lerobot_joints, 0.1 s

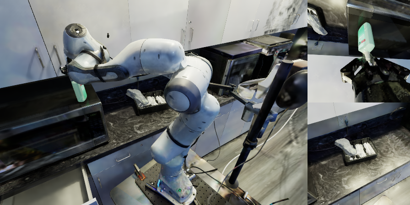R joints 3 -21 18 -121 -15 139 31, 562 194 701, 67 -3 -74, 3 100 0, 21. Camera -302 401 1071, 61 -55 -57, -66 -75 1
{"j1.pos": 2.7, "j2.pos": -21.4, "j3.pos": 18.3, "j4.pos": -121.2, "j5.pos": -15.0, "j6.pos": 139.0, "j7.pos": 30.8, "grip.pos": 24}

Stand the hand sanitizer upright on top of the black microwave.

{"j1.pos": 2.7, "j2.pos": -21.4, "j3.pos": 18.3, "j4.pos": -121.2, "j5.pos": -15.0, "j6.pos": 139.0, "j7.pos": 30.8, "grip.pos": 55}
